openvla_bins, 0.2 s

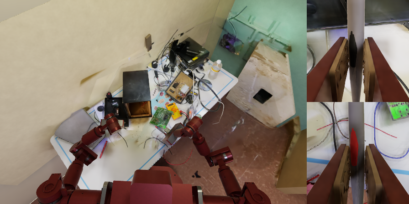R 94 219 1109, -28 24 93, 63 -68 37, 9. L -275 178 1178, -12 34 93, 99 4 12, 10. Camera 1198, 0 -48 -88

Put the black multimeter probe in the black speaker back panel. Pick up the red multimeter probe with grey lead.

107 115 123 128 108 91 0 109 95 149 129 119 116 0
